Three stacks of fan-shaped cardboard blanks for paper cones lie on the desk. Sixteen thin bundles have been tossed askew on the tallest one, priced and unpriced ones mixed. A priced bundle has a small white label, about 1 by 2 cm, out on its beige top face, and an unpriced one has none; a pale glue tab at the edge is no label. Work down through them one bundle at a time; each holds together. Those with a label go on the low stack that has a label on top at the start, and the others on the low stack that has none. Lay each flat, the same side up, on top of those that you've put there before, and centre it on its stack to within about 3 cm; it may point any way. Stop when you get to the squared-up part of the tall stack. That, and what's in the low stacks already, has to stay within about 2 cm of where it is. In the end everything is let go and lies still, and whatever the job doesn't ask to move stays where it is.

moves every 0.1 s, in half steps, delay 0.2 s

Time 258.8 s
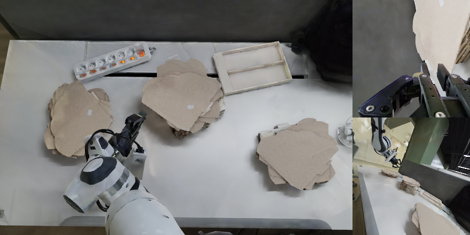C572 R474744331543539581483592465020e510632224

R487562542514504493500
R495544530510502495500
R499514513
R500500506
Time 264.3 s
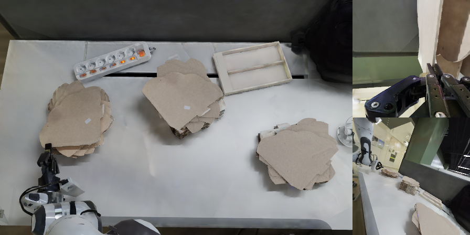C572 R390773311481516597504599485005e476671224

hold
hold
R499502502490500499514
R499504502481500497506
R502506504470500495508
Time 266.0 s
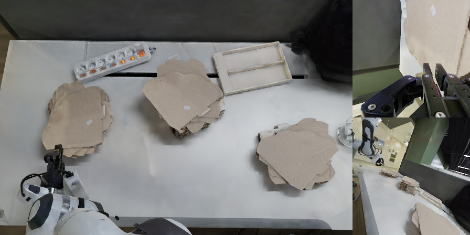C572 R407758307490544589504590456014e492646224

R614420506489516498500
R617422506489516498505
R615422505487516499505
R619424503489516501500
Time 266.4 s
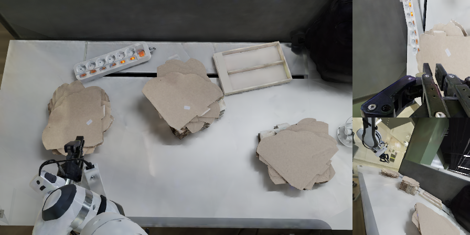C572 R430740310501551586499586449015e509629217

R619426503489518501500
R620430499489518501500
R617430496487516502500
R623432496487516502500
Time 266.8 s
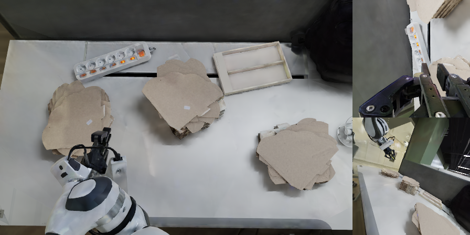C572 R454724312512556582492583444019e525619205

R624436494487518502500
R616442492487516502500
R607446490489514504500
R582462492492512503500
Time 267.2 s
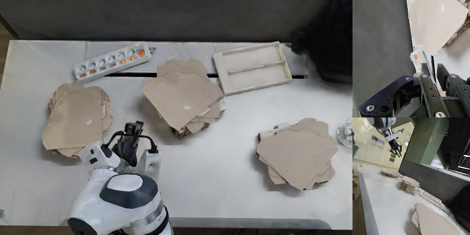C572 R479710312521563575483578440019e540615191

R556474493493508502500
R522492496
R508498497
R498502496
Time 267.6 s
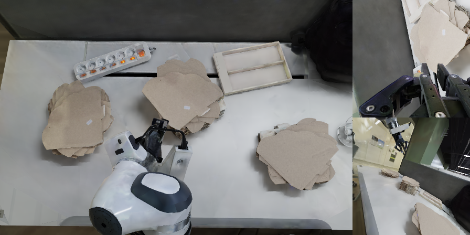C572 R494702311525567570477575437019e548615182

R500502497
hold
hold
R491522511503502500500
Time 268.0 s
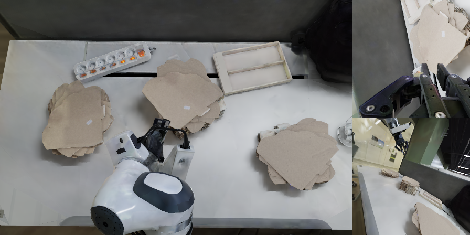C572 R495702311525567570477574437019e548615182

R480542523507502498500
R463576545512504495500
R456588560515506495500
R451600569517506493500
R449600567517504493500
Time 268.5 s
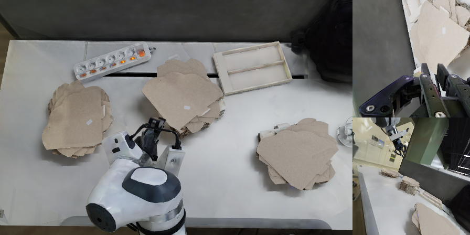C572 R490713316528563573477578441019e541615192

R452600567519504493500
R453602566521506491500
R455604567524506491500
R458606567524504491500
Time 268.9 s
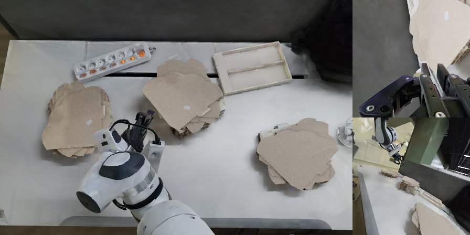C572 R481734328534552578480585452019e523623215

R467598562525504490500
R476592558523504488500
R483566544522502490500
R494548532518500492500
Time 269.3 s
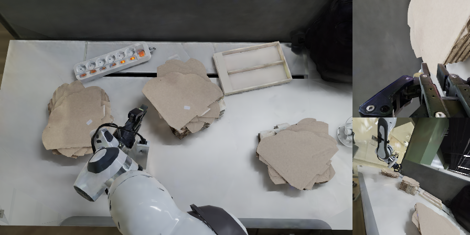C572 R474755341540536584485593467019e506640233

R501516514508500497500
R500504506
R499496502
hold
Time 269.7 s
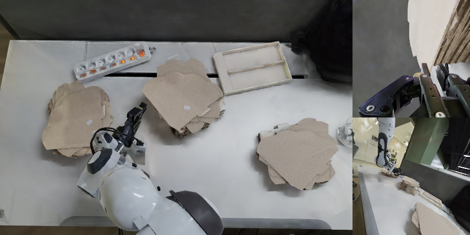C572 R473764346542526587489597477019e499652239

hold
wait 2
R502512504510500495500
R503522508519500490500
R505530515526498488500
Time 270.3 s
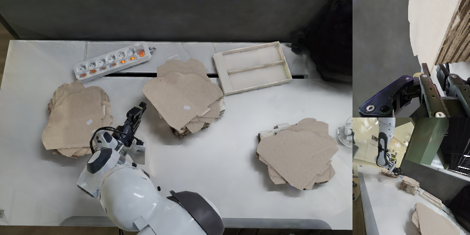C572 R473764346543525587489597477019e498653239

R506528521524498491500
R512508535512500495500
R514500542
R514494539
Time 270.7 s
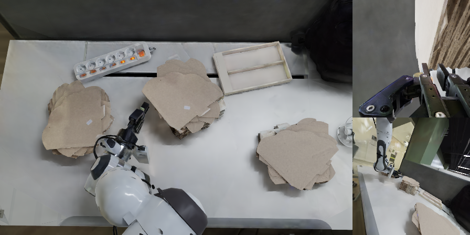C572 R475769349544510589496600491019e493662241

R512498532
R505502515
R498500506
R494498500500498500481
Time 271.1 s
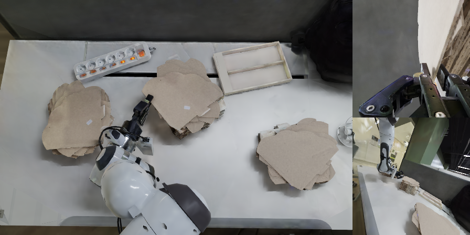C572 R479769356544509589496600492019e494664244

R497496500500498500481
R497492500500498500485
R500488500500500500495
R498470499500500500495
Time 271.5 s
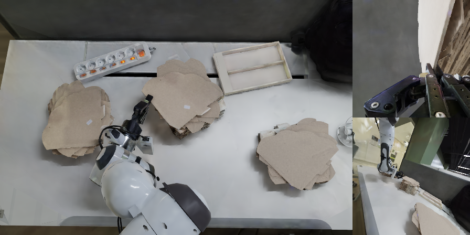C572 R478768356544509590496600492005e494664244

R498452496500500500495
R498446493
R498452490
R498476493
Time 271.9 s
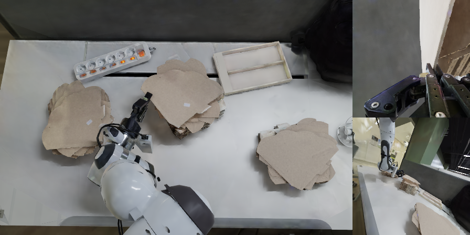C572 R478762356544509590496600492005e496660242

R498492496
hold
hold
hold
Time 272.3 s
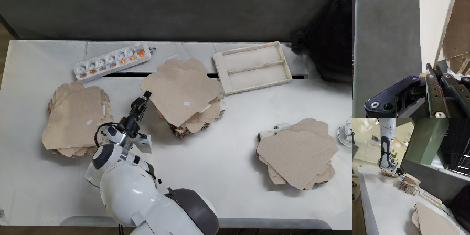C572 R478757355543510590496600491005e497656241

hold
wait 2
R472494489500494500495
R445488478500488500495
R401482459501480498495
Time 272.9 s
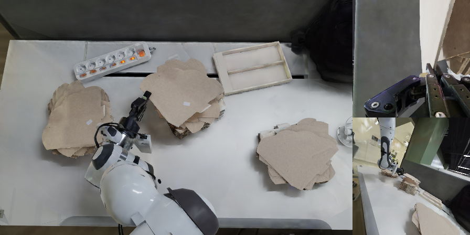C572 R477757355543509590496600492005e497656240

R385480450501476498495
R370488445500472500495
R372492446500472500495
R372500449500472500495
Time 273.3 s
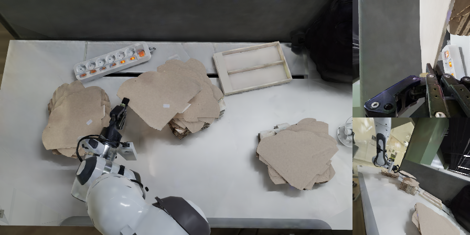C572 R456754346529509595498600492005e493655236

R369504449500474500495
R367514448497474500495
R366514450497472500495
R368518451497472500495
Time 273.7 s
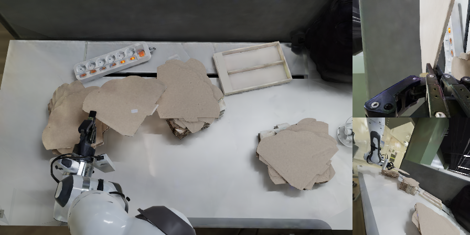C572 R428754334510509599499600491005e488656231

R369522452497472500495
R373540453494474498495
R379550456491476498495
R426562475493486499495
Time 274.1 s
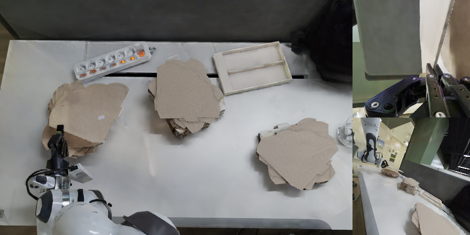C572 R401759323490512599501599488005e482663228

R464566493497492500495
R493548502
R493524502
R496500502
